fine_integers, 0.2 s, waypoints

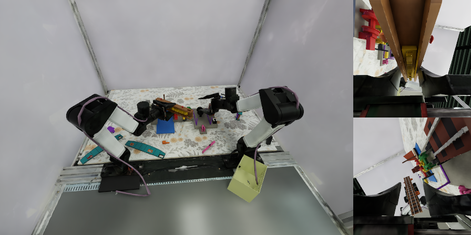R 321 -137 146, 65 65 -40, -47 -7 -88, 66. L 262 39 176, 70 -71 -8, 13 2 99, 48. Camera -381 67 707, 73 -6 -69, -8 -100 0
32089,-13651,14601,-17110,10235,-3264,6566,26222,3860,17593,15144,7191,5144,4798

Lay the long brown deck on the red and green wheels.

31936,-12026,17310,-17163,7281,-2477,6635,26038,-657,19440,14717,5690,4553,474
